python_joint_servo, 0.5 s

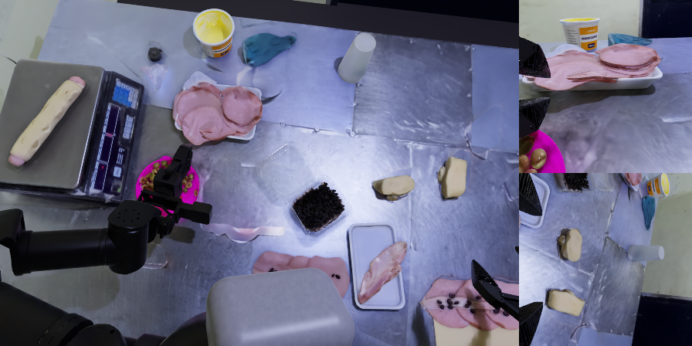R joints 21 -25 -71 -151 4 75 98, 272 -438 240, 75 34 -57, 40 -92 -1, 92. L joints 112 103 70 -142 1 60 19, 460 259 50, 87 -12 -47, -46 6 -88, 22. Camera 154 20 991, 28 4 -96, 14 -99 0
right.servo_j([0.367, -0.443, -1.240, -2.635, 0.062, 1.311, 1.704])
right.gripper.move(0.092)
left.servo_j([1.951, 1.806, 1.221, -2.471, 0.017, 1.045, 0.332])
left.gripper.move(0.022)

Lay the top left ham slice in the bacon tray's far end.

right.servo_j([0.406, -0.454, -1.278, -2.635, -0.058, 1.311, 1.618])
left.servo_j([1.953, 1.894, 1.251, -2.370, 0.061, 1.027, 0.337])
